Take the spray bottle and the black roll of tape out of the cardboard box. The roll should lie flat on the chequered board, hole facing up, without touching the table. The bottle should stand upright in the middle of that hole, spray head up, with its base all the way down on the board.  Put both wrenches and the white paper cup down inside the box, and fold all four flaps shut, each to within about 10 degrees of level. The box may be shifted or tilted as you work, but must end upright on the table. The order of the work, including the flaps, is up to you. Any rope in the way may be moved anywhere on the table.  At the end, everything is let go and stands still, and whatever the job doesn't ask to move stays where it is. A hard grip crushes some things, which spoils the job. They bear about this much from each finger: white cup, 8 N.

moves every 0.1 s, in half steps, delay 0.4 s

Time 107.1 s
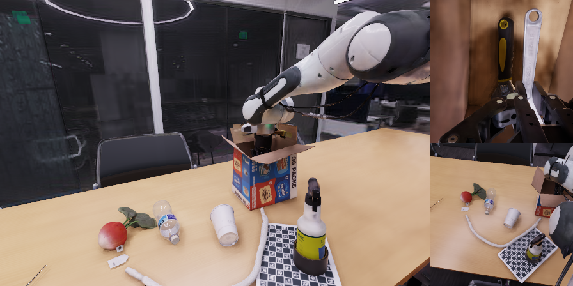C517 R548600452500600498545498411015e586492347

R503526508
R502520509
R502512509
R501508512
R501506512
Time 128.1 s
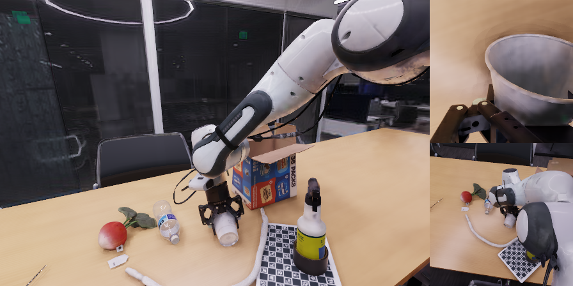C517 R508623392520597485597482514075e569489338

hold
R500504503
R500504503
R500504503
R500504503
R501504502
R500504500
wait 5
R501504502
R501506502
R501508502
R500508503
R500508503
R500508503
R501508502
R501508502
R501508502
R501508502
R501508502
R501508502
R501496502
R501486502
R501452502
R503420500
R505382496
R507352490
R510374483
R509410476494504499500
R511448472493504500500
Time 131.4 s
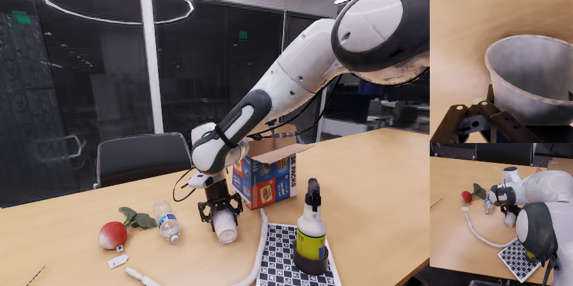C517 R507620395519597486597483514075e569489338

R512474469492504499500
R513482468492504499500
R512482469493504500500
R508480474493504500500
R508480481
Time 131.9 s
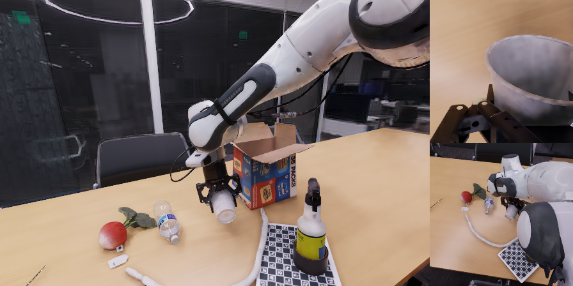C517 R507605397520597489597481515075e571482334

R507482490
R504490495
hold
hold
R498504501
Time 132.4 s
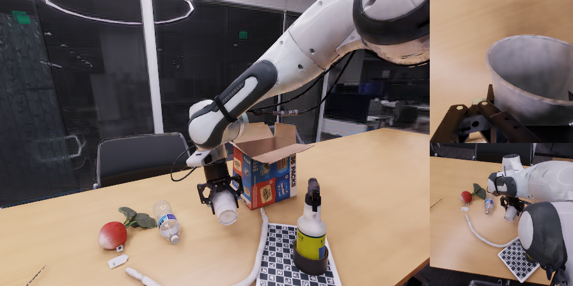C517 R508604393520597485597481513075e572481333

R498504504
R496504505
R496504505
R496504505
R496504505
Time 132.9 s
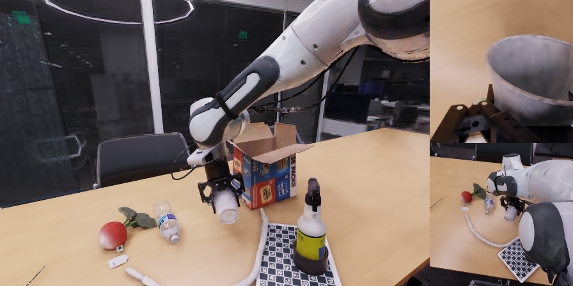C517 R508603392521597484597481514075e573480332

R496504505
R496504505
R496504505
R496504505
R496504505
R496502505
R498502504
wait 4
R493458500503502500500
R487418502503506500500
R478376501504510502500
R475344494503514500500
R474330489504518499500
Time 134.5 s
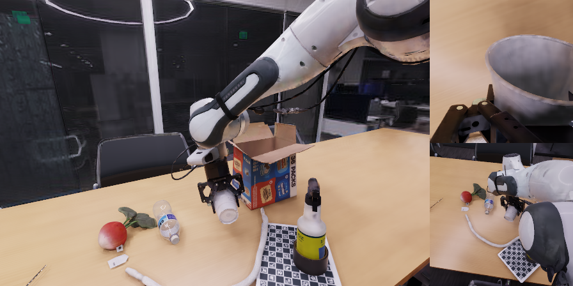C517 R508603393520597485597482513075e572480332

R475330486504520499500
R481344492506524498500
R487358500506526498500
R501378512506530498500
R512392523506532498500
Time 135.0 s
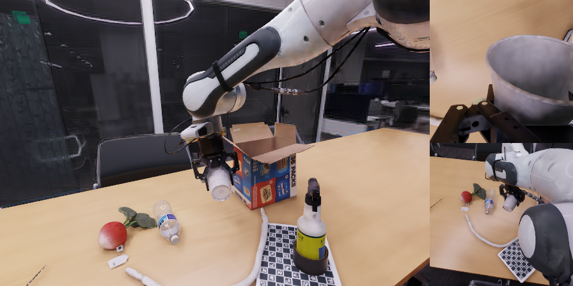C517 R503582396517598486598484508075e574476329

R529410538507538500500
R540422550507540500500
R553440558506542501500
R558454561506542501500
R554468552506538501500
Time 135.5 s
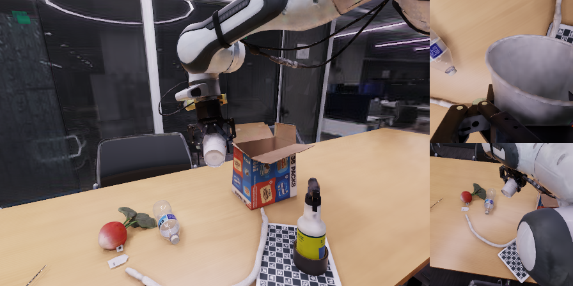C517 R501557400514598489599485493075e576471325

R556478551506538501500
R556484551506538501500
R562488559508538501500
R549494546506530501500
R552498549506532501500
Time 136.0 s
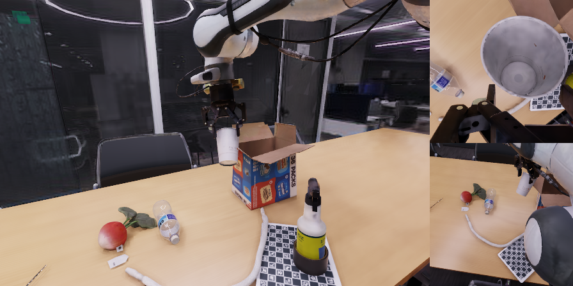C517 R510548413510599491595488470075e578471326

R554500555508534501500
R554498565510538503500
R538498551508530504500
R536498555506530505500
R537498560508532504500
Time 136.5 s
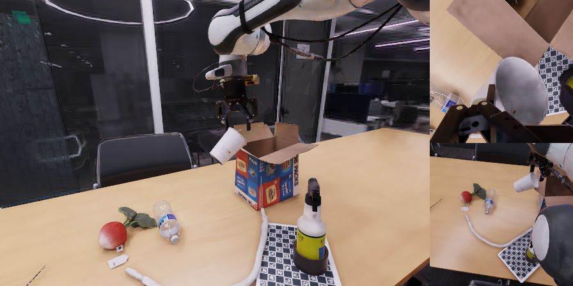C517 R520545423508599494588490453076e581471328

R544498569509536506500
R532500556508530504500
R537500560508532504500
R538500564508534504500
R544500572509536506500
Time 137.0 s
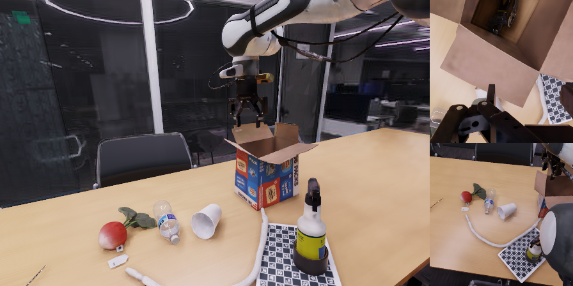C517 R531545433506600497579493439076e584472330

R549512578510538507500
R552526579510538507500
R537528562508532504500
R527546552505526504500
R518562544505524504500
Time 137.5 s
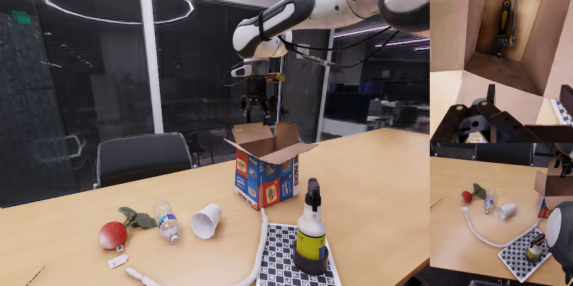C517 R540544444505600501567498425076e586475334

R511556534505520504500
R506568525505516504500
R504578515502512503500
R502586506502510503500
R500594500501508502500
